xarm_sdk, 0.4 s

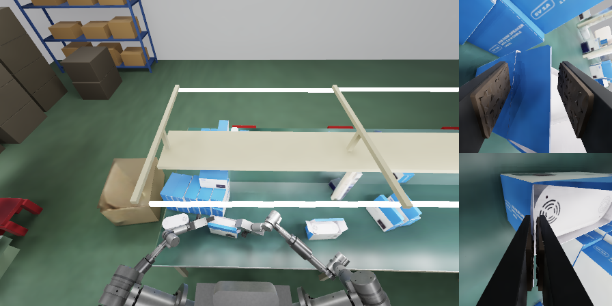R 406 -5 131, 30 44 -84, 13 86 50, 1. L 454 182 137, 51 -70 -50, -12 -63 76, 39. Camera -63 32 1364, 66 2 -75, 2 -100 -1
right.set_servo_cartesian([405.8, -5.3, 130.8, 149.5, 11.5, 164.5])
right.set_gripper_position(13)
left.set_servo_cartesian([453.7, 182.1, 137.0, 123.0, -24.2, 21.4])
left.set_gripper_position(429)

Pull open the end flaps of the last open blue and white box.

right.set_servo_cartesian([406.9, -4.7, 132.0, 149.5, 11.4, 164.4])
right.set_gripper_position(0)
left.set_servo_cartesian([456.6, 191.5, 127.8, 122.9, -24.4, 21.3])
left.set_gripper_position(31)
